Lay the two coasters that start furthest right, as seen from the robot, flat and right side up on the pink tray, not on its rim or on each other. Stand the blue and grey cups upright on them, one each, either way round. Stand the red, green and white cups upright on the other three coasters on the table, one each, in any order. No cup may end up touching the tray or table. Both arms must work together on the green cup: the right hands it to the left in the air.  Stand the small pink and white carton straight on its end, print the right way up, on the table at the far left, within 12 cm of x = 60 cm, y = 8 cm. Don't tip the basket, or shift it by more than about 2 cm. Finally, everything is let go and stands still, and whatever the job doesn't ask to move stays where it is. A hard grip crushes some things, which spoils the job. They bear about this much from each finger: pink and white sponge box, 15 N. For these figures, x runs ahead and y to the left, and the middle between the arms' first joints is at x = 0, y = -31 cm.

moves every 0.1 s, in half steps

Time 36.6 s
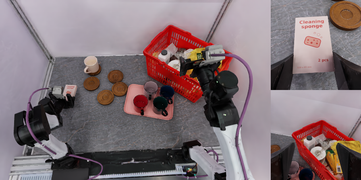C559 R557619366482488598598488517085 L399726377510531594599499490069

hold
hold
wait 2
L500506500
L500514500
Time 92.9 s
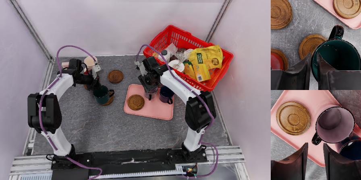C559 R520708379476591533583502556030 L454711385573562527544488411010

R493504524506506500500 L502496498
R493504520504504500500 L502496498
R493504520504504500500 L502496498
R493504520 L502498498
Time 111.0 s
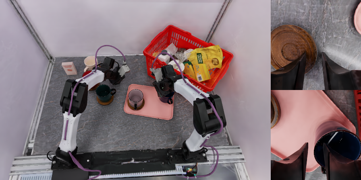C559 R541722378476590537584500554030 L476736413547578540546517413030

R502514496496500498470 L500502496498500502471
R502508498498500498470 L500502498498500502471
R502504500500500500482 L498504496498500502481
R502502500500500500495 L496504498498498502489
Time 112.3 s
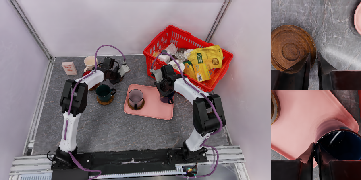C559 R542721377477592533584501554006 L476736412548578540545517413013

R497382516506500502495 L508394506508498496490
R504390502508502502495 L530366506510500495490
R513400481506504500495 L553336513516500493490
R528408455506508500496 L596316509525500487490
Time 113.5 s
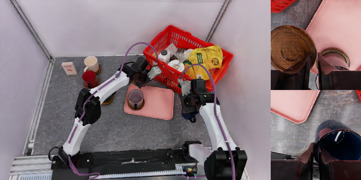C559 R570707343488591540596501527006 L520713388548581534540514409013

R575520402504510500495 L649478442517488487490
R554518423504502500496 L636492435517488489490
R540514436504496500495 L626492435517486487490
R518506459506490500495 L601488439517486485490
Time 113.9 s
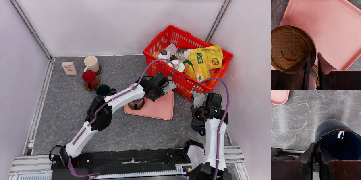C559 R581712331493591540599500516006 L536722372544584532539514409013

R505500474506488502496 L585486449517486483490
R497492490506486502496 L562488467517486483490
R492488500506488502496 L547494483517486481490
R492486502506490502495 L542480506519488477490
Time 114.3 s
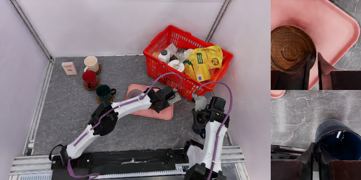C559 R582713327492591540598500519006 L541730358538587530539514409013

R492486504506492502496 L543462522521490473490
R492486504506494502495 L552432535524492469490
R492486504506494502495 L552422537522494469490
R494486504506496500495 L550420533522494471490
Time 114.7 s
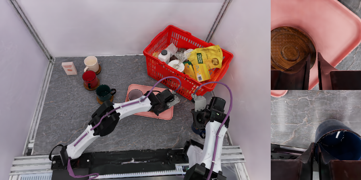C559 R581713327490591540598501521006 L539735357536588531541515410012

R498488504506498500495 L550420533522496471490
R500488504 L550420533522496471490
R502490506 L550420533522496471490
R502492506 L548422531520496471490
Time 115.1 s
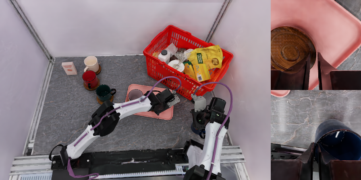C559 R581713327489590541598502522006 L541735358537586534543516411012

R504492506 L545426526517498473490
R504492506 L539432520515498477490
R504494504 L529448516511500483490
R502498502 L518474509507500490490
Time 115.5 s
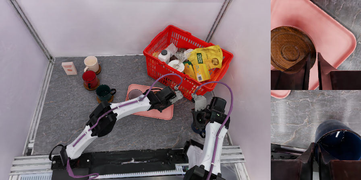C559 R581712328490590542598501522006 L545725361545580540545518413012

L508498504
L502510502
L500512500
L500510500
L500510500
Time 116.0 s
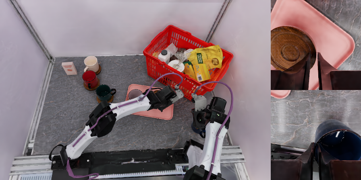C559 R581712328490590543598501522006 L546724362547578541546518413012

L498512500
L496516498
L494520498
L494520498
L494520498
L494520498
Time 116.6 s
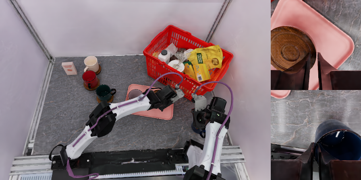C559 R581712328490590543598501522006 L547724362547578541546518413012

L494518498
L494514498
L496508498
hold
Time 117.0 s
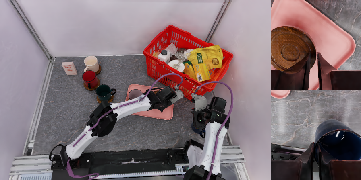C559 R581712328490590543598501522006 L546726361546579540545518413012

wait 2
L498508500
L498514500
L498530500
L498546498
L498554498
L500554500
L504542502
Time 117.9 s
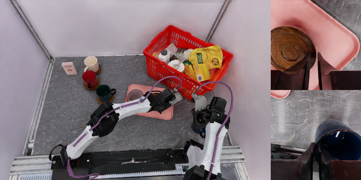C559 R581712328490590543598501522006 L545732361545580540545518413012

L506532504
L506524504
L504520504
L502518502
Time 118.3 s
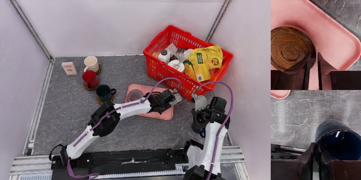C559 R581712328490590543598501522006 L546734361545580540545518413012

L500516500
L500514500500500498518
L500514500500500498518
L500514500500500498516
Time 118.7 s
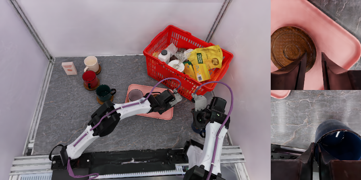C559 R581712328490590543598501522006 L546734361546579540545518413028

L496516500
L496514500
L498508500
hold
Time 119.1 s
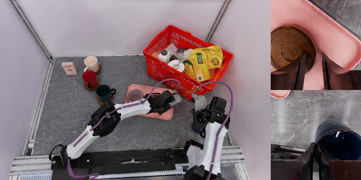C559 R581712328490590543598501522006 L546736361547579541545518413029

L498490500
L496478500
L496450498
L496420498
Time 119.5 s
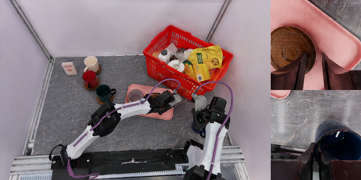C559 R581712328490590543598501522006 L546736361546579540545518413029

L482390491498498502500
L471366486
R496500506 L434348470498492498540
R489498511 L404330459498488494540
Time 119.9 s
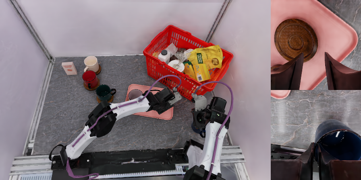C559 R581712328490590543598501522006 L541725359543581539545518413053

R474496529 L373334449496484494540
R464494544 L359352448496482494518
R442490571 L346384456494480498513
R429484594500510498495 L334412459494478500500
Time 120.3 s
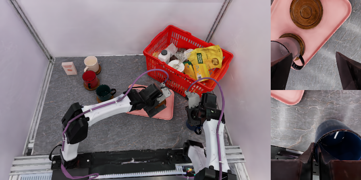C559 R573713333486591539596503528006 L522705351544580541551515415084

R408474617504514496495 L324432458492476502500
R394462636512518495495 L320440456492476502500
R384460642516522495495 L320444458492476500500
R378460642516524497496 L322452460492478500500
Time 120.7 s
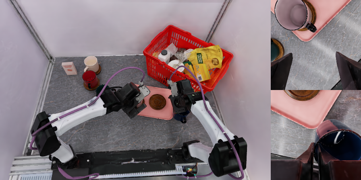C559 R554712349486592535595503531006 L495697346538582544561514422084

R383468630516524497496 L322468460490480499500
R389474620514522497496 L322478458488482501500
R411480597512518497496 L322490454488486501500
R428484580512516497495 L324494452488488503500
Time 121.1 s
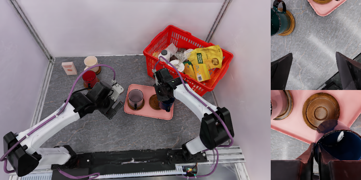C559 R536711365487592537596502527006 L467693343533582547572511431084

R457490558510514497496 L340500451488494503500
R474494541510512497495 L356502452488498503500
R490490528510510495495 L386508454486502503500
R497484522510508495496 L410510455486506503500
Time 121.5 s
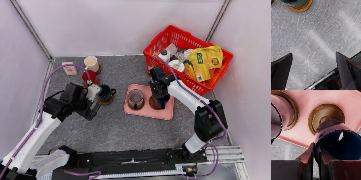C559 R531713368488592538597503524006 L444693340528583548578510439084

R499480520510506495495 L446508459488512501500
R499480518510504495495 L468506464490512499500
R499480518510504495495 L488504469492512498500
R499480518508504494496 L497502474494510498500
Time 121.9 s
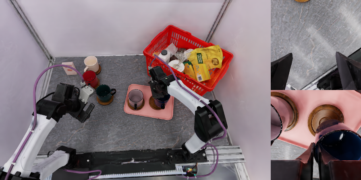C559 R531713369489591539597501523006 L437694338527585546577509437084

R499482516508504496495 L501500478494508498500
R501488510504502498495 L503500478494508498500
R504498502 L503500480494506498500
R504502498 L503500480494504498500
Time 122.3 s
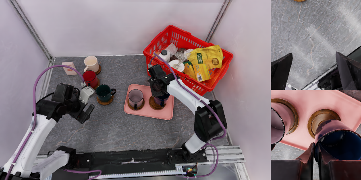C559 R531711371490590543597500522006 L438694337529585544576508435084

R502502496 L501498484
R502502496 L501496488
R502502496 L500496494
R502502496
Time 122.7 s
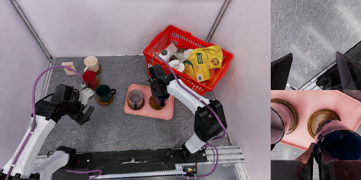C559 R531711371491590543598500522006 L438694335530586542575506434084

L500496504
L500496504
L500496506
L500496504
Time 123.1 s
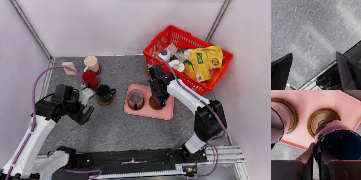C559 R531711371491590542598500522006 L438694335530586542575506434084

L500496504
L502496504
L502496504
L502496504
L500496504
L500496504
L500496504
L500496504
L500498504
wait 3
R490506503
R479510509
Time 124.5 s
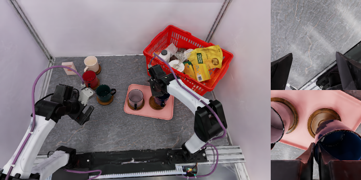C559 R531711371491590542597500522006 L438694335530586542575506434084

R475526511
R471536514
R475530513
R483526513506502502495
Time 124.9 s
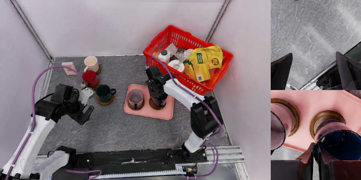C559 R528715372491591540597500523006 L438694335530585542575506434084

R490520507506502502495
R494518502
R496518498
R498516496
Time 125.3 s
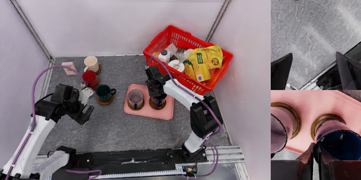C559 R528716373490590542597500523006 L438694335530585542575506434084

R498516496
R498516494
R498512496
R498506500
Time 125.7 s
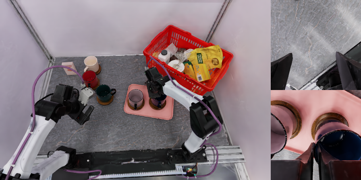C559 R527717372490590541597501523006 L438694335530585542575506434084

R500508502
R504516502
R504522500
R504522500
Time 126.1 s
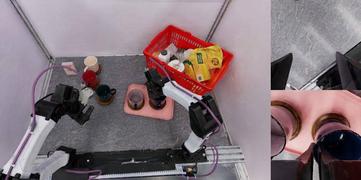C559 R527720372490590542597501523006 L438694335530585543575506434084

R502514504
R502504504
R502500504502502498525
R504498502502502498525
